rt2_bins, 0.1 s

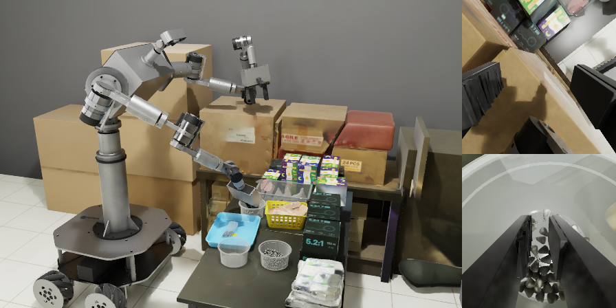R 482 35 23, 23 48 -85, 90 -43 0, 17. L 379 441 432, 21 -3 -98, -61 -79 -11, 72. Camera 997 -1675 938, -32 88 -34, 94 34 0

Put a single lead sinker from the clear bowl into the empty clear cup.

0 127 127 127 128 128 128 198 128 128 128 128 128 128 1
